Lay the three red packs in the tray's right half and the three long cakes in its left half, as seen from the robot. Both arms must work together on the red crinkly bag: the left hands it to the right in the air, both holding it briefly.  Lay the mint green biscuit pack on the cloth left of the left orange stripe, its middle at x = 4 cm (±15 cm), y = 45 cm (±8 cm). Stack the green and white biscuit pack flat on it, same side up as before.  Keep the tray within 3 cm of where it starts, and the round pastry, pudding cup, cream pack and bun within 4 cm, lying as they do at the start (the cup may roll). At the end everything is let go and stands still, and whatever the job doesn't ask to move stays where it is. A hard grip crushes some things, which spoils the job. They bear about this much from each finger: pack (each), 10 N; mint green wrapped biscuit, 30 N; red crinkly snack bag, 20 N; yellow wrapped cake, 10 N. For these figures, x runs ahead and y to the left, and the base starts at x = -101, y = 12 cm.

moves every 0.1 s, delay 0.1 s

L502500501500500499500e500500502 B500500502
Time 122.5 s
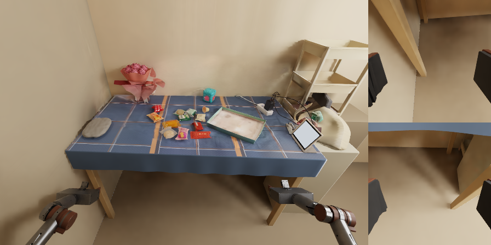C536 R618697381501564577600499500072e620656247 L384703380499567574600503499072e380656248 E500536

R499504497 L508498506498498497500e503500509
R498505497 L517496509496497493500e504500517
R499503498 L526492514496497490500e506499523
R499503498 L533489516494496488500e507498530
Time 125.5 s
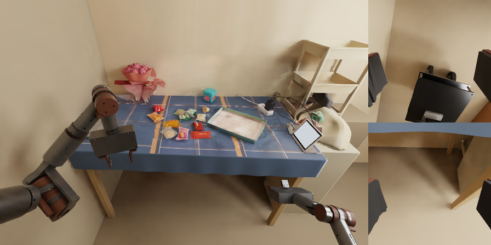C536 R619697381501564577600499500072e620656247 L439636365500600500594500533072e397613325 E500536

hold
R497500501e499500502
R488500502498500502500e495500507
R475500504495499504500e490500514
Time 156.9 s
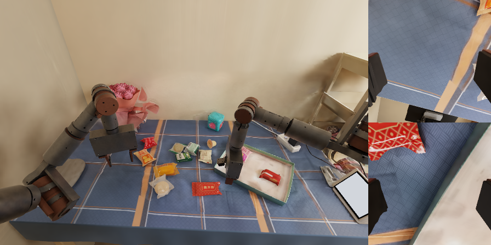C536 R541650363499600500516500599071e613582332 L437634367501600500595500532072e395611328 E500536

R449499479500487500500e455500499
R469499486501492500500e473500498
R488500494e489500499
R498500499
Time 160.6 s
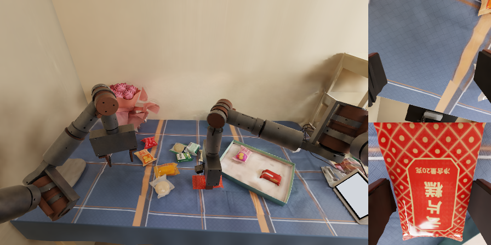C536 R523648356500600500500500600057e596582333 L438634367501600500595500532072e396611328 E500536

hold
B503496500
B505491500
B507487500
B508483500
B508482500
B508481500
B508481500
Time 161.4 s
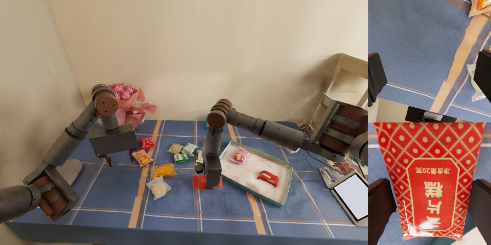C536 R526647361500600500498500600057e600580339 L441633370501600500594500533072e399610330 E500536

B508481500
B508481500
B508482500
B508482500
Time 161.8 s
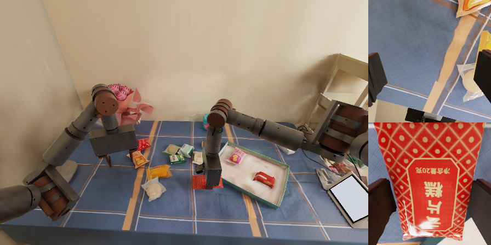C536 R528648356500600500500500600057e601581332 L442633367501600500595500532072e400611327 E500536

B508482500
B508482500
B508481500
B508481500
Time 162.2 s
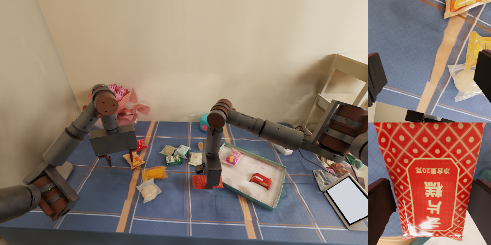C535 R530646356500600500499500600057e604579333 L445631366501600500595500532072e403608327 E500536

B508481500
B508482500
B508482500
B508482500
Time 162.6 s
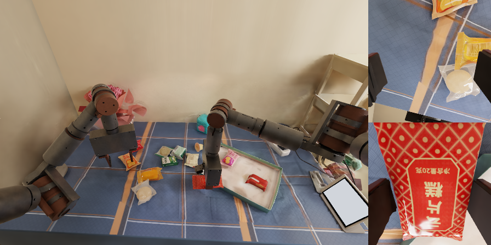C535 R527649359500600500498500600057e601582337 L442635368501600500594500533072e400612328 E500536

B508482500
B508481500
B508481500
B507481500
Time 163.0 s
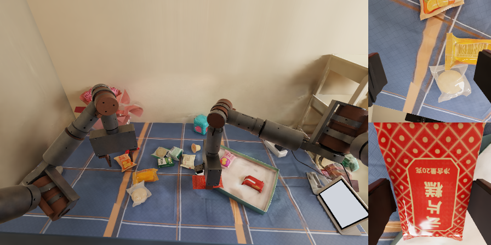C535 R525651355500600500500500600057e598584332 L439636366501600500595500532072e397614327 E500536

B508481500
B508482500
B508482500
B508482500
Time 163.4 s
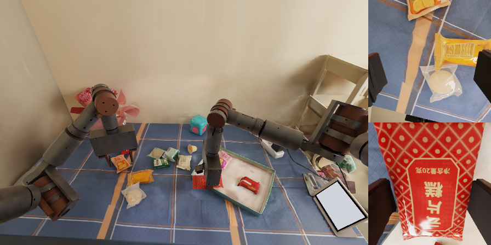C535 R527646355500600500499500600057e600579332 L442631365501600500595500532072e400609326 E500536

B508482500
B508481500
B508481500
B508481500
